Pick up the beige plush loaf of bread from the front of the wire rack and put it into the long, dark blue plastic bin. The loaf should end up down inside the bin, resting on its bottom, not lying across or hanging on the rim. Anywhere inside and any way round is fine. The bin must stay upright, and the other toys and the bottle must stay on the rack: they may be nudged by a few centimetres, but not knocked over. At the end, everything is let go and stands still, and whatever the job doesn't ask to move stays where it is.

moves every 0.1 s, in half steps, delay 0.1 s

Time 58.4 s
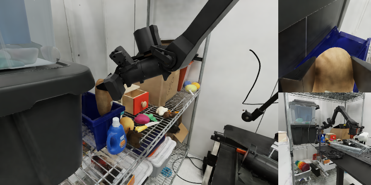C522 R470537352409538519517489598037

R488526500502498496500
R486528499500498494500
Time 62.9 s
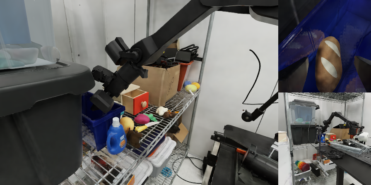C522 R464556355431571512511495599056

R524482503
R524482505502502502500
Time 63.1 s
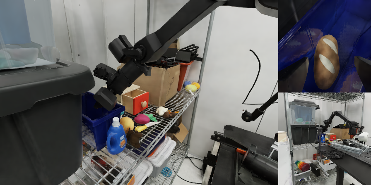C522 R466554355431571513512494599056

R524484505
R524484505502502500500
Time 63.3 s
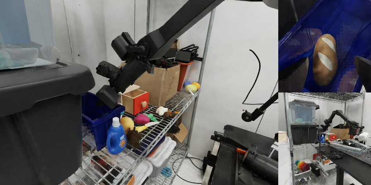C522 R469552356430571513513494599056

R522482505
R524482505502502500500
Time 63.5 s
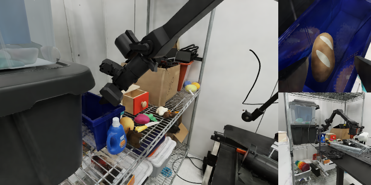C522 R471550356430570514513493599056

R522480505
R522482503502502502500
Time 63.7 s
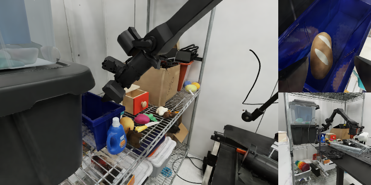C522 R473548357431570515514492599056

R522482505
R522482503500502500500
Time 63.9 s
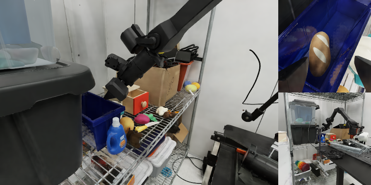C522 R475546357430570516514492599056

R512488502
R504494500
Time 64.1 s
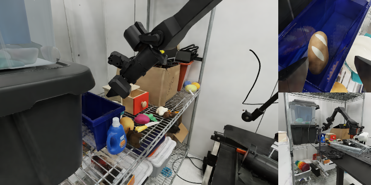C522 R477544358430570517515491598056

hold
hold
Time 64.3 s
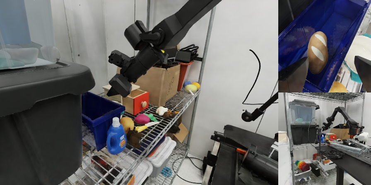C522 R477544358430570517515491598056

hold
hold
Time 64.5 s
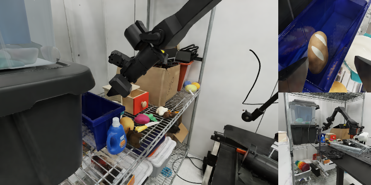C522 R477544358430570517515492598056

hold
hold
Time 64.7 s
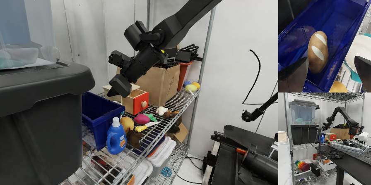C522 R477544358430570517515492598056

hold
hold
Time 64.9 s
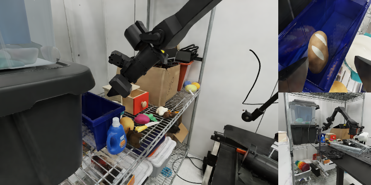C522 R477544358430570517515492598056

hold
hold
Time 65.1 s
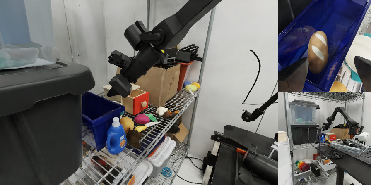C522 R477544358430570517515492598056

hold
hold
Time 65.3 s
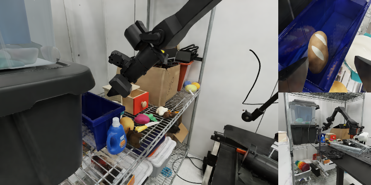C522 R477544358430570517515492598056

done
